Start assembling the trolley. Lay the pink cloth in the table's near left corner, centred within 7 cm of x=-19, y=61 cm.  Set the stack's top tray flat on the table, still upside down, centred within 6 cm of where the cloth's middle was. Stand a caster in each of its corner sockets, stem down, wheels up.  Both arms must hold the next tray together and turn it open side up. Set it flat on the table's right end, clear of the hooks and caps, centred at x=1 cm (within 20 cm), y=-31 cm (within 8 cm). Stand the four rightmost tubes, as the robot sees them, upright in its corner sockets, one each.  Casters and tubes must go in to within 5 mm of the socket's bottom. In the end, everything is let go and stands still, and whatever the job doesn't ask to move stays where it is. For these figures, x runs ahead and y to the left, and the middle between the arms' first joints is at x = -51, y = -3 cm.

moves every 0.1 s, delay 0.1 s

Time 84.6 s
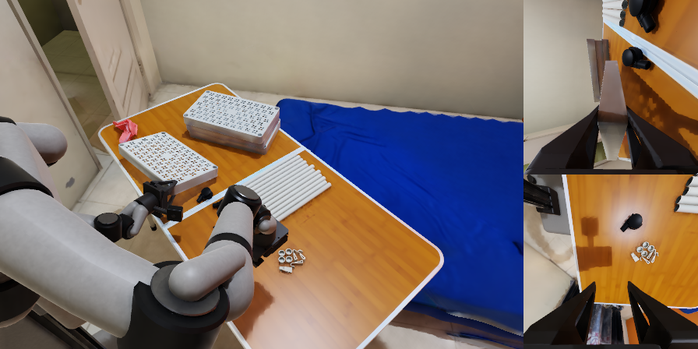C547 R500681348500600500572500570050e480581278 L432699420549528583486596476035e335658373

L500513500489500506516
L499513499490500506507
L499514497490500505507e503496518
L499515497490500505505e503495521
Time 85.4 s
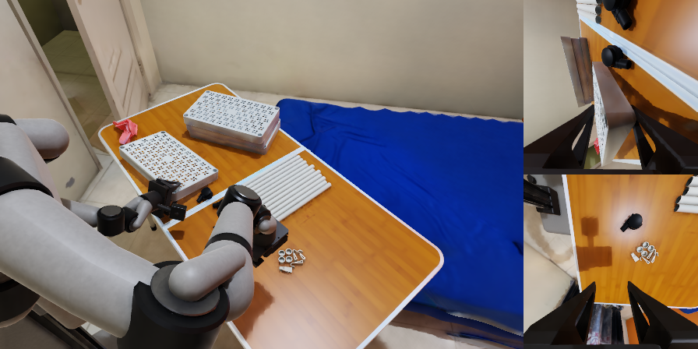C547 R500681348500600500572500570050e480581278 L433706422544548575475588459054e337656382

L499509497495500502500
L498511497494501503500
L498513497493501504500e502497510
L499510498494500503500e503497511
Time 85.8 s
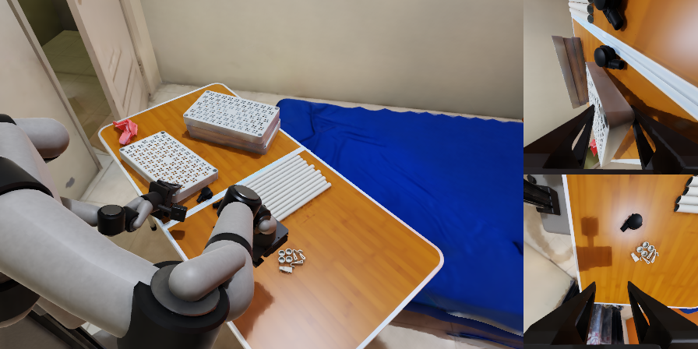C547 R500681348500600500572500570050e480581278 L432708421543553573473585454054e337656383

L500508498496500502500
L498507497497500502500
L498506496497500502500
L498506496497501502500
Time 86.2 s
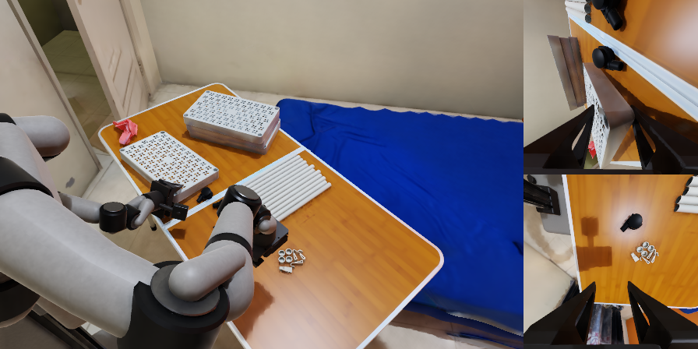C547 R500681348500600500572500570050e480581278 L433709421542555572473583452054e338656386

L498506497497501501500
L498506497
L499504498
L499502500
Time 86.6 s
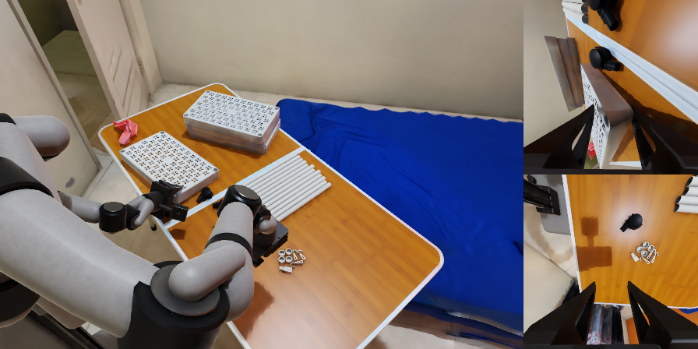C547 R500681348500600500572500570050e480581278 L433710421542557570471582451054e338655386

hold
hold
hold
hold
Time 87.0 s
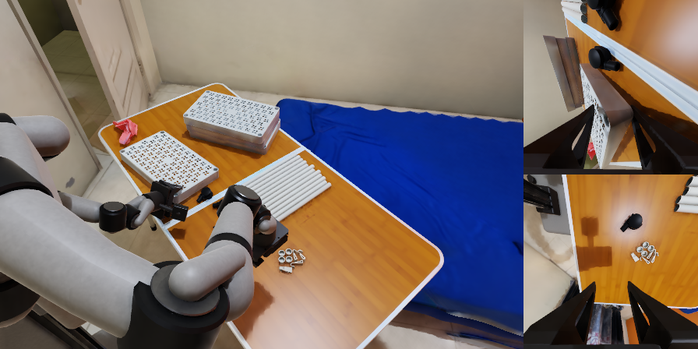C547 R500681348500600500572500570050e480581278 L433710421542557570471582451054e338656386

L497500494500498501500
L493500489500496501500
L493500484500496500500
L493499485500496499500
L496487487501497499500
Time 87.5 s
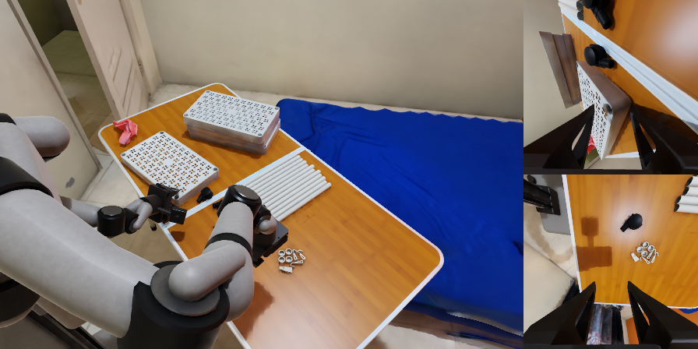C547 R500681348500600500572500570050e480581278 L430710417539558572473582449054e338656385

L499476489502497499500
L505466494502499498500
L509460500503500498500
L518471511501499497492
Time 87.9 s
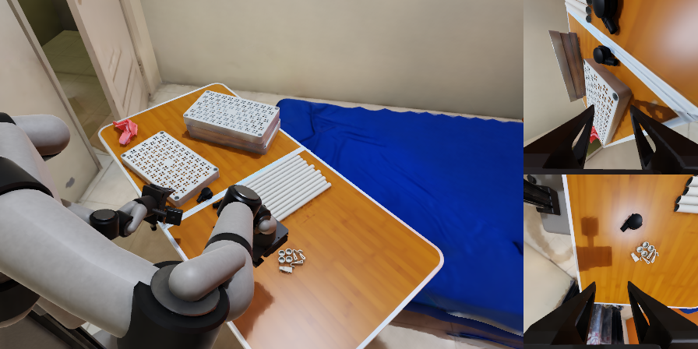C547 R500681348500600500572500570050e480581278 L429702413537557573474582449054e339656386

L526484521497498495492e516506507
L531489527496497494495e517510501
L519494513497498497500
L520494512497499497491
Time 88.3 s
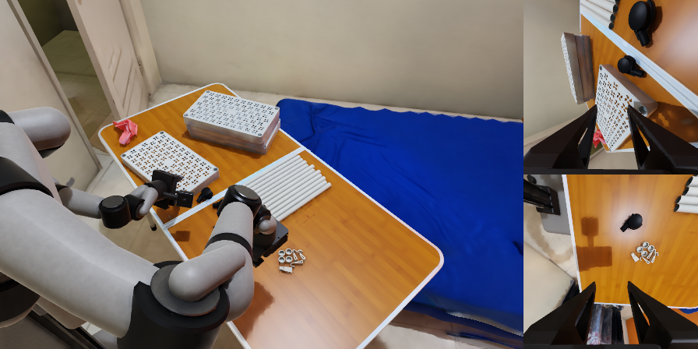C547 R500681348500600500572500570050e480581278 L438695420538557573481582446046e345656390

L523495518496498496491e515508499
L529491524495497495495e520511498
L520492514497498496500
L520494513497499497491
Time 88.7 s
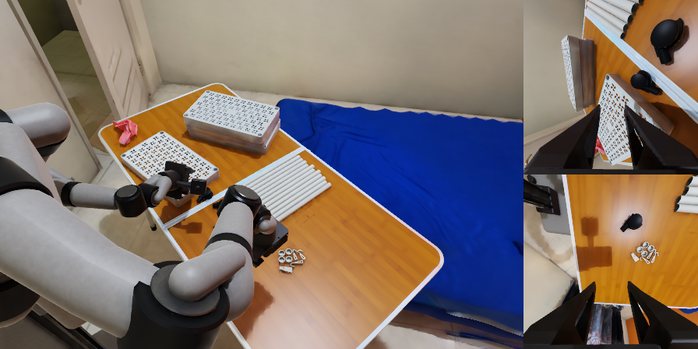C547 R500681348500600500572500570050e480581278 L447693427539560570486579441037e351659391

L524494518496498496491
L529494522494498495495
L521491514497498496500
L521495512497499497493
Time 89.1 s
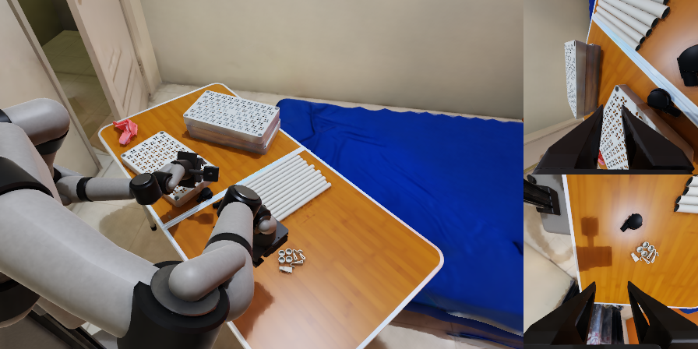C547 R500681348500600500572500570050e480581278 L455690434540561568491577437027e359661391

L526499515496499497493e524509493
L531498521495498496500e530509492
L520496513497498497500
L522496512498499497495
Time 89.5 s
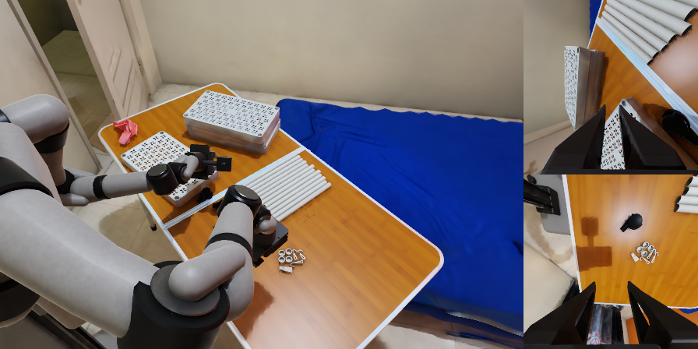C547 R500681348500600500572500570050e480581278 L464690441541563566495574433020e367664390

L527502515497499497495
L532503519496498497500
L523495513498499497500
L523494513499499497496
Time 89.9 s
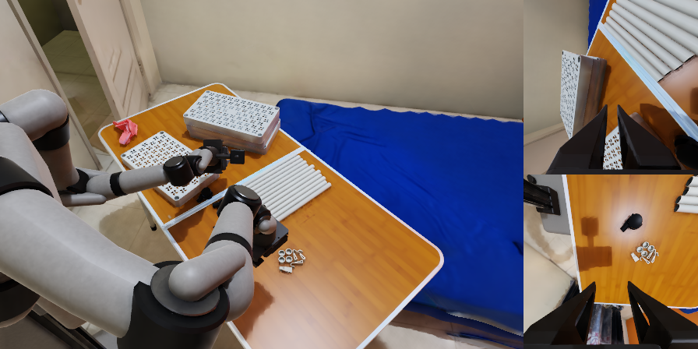C547 R500681348500600500572500570050e480581278 L473692447541565564498571429015e377664390

L528500516499499497495
L533506519497498497500
L523497512499499497500
L524494512499499497500
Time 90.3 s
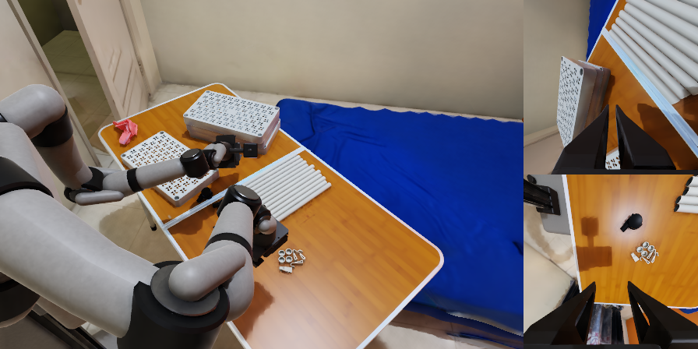C547 R500681348500600500572500570050e480581278 L483693453541566562501568427010e388663390

L529499515499499497500
L533504519498499497500
L523496511499499497500
L524495511499499497500
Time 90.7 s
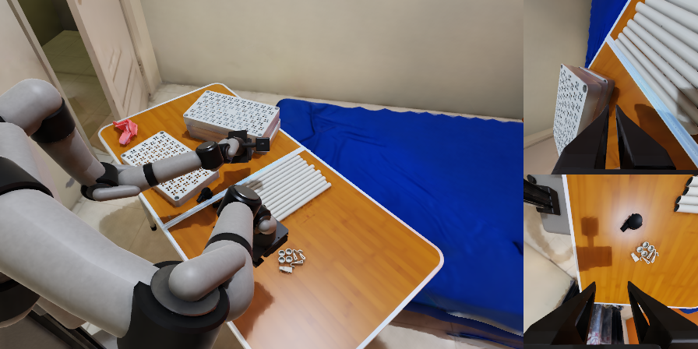C547 R500681348500600500572500570050e480581278 L492695459542567561503566425010e398660390

L530499515498499496500
L534502519497499497500
L524494511499499497500
L521492512500500497490
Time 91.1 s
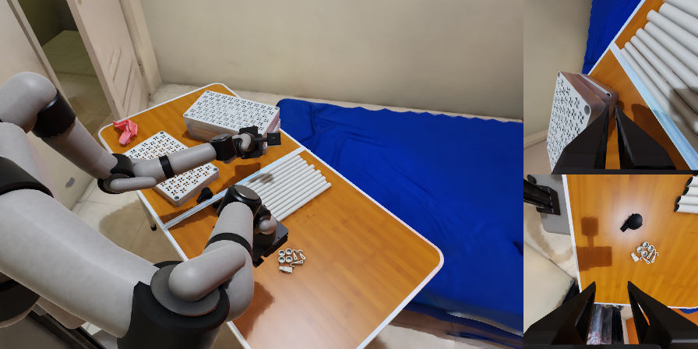C547 R500681348500600500572500570050e480581278 L501697466543568560506563423010e409653392

L518494518501500497490
L513502519
L513495514500499499500
L513491510
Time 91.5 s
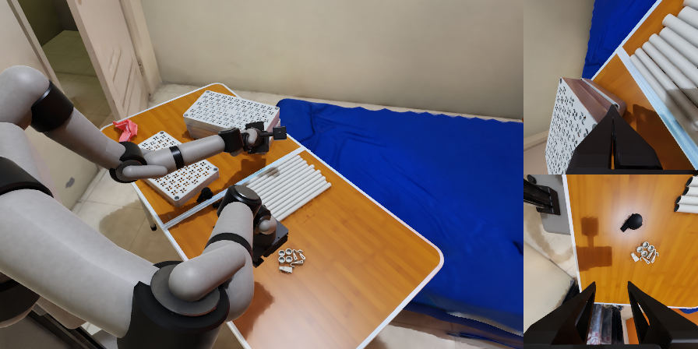C547 R500681348500600500572500570050e480581278 L506698472543568559508563422000e417646395

L510491510
L505495511
L503497508
L503497506
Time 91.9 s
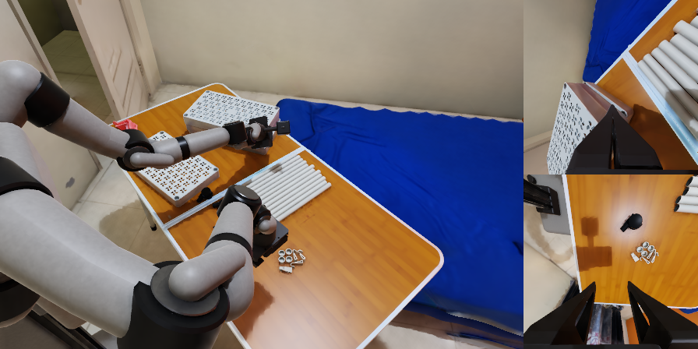C547 R500681348500600500572500570050e480581278 L508696477544568559508562422000e422638397

L502498506
L502498506
L502498506
L502498505
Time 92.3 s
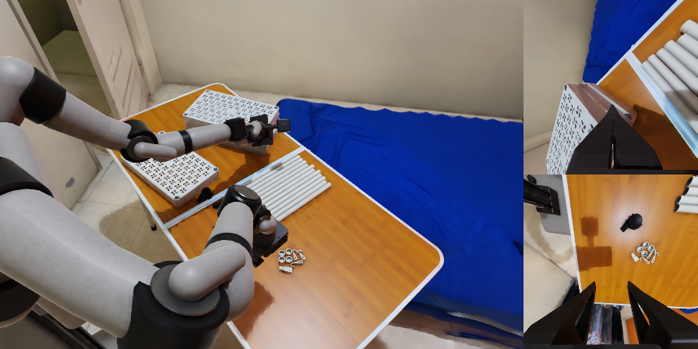C547 R500681348500600500572500570050e480581278 L509696479544568559509562422000e425633399

L502497502
L504495501
L505498498
L504498498
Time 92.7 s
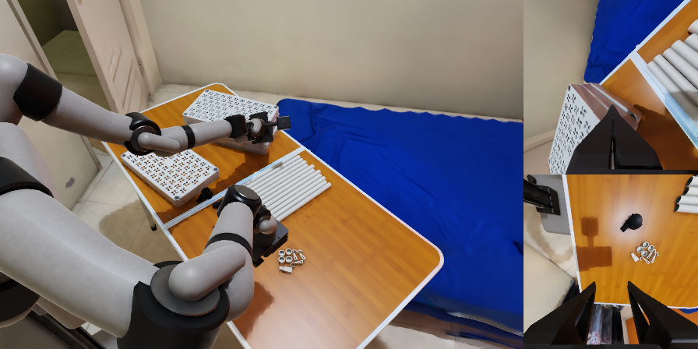C547 R500681348500600500572500570050e480581278 L509695481544567560510563423000e428628399

L502499499
L502499499
L502500500
hold
